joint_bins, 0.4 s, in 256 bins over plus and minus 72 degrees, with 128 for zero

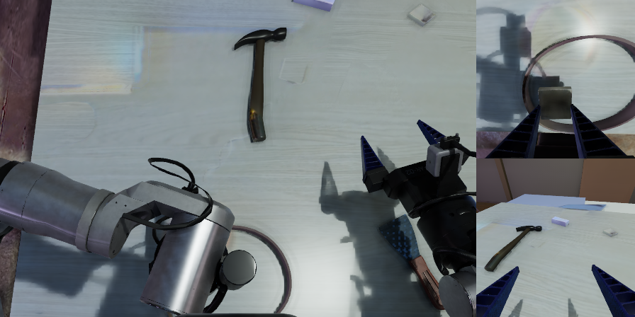R joints 4 -37 -30 -137 -60 56 -95, 439 -312 192, 93 27 -25, 28 -96 1, 103. L joints -101 42 -64 -125 101 93 -22, 210 19 118, 4 1 -100, 5 -100 -1, 44. Camera 146 -5 902, 33 -6 -94, -1 -100 6

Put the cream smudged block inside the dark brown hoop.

128 128 128 128 128 128 128 255 127 118 117 123 119 119 118 0
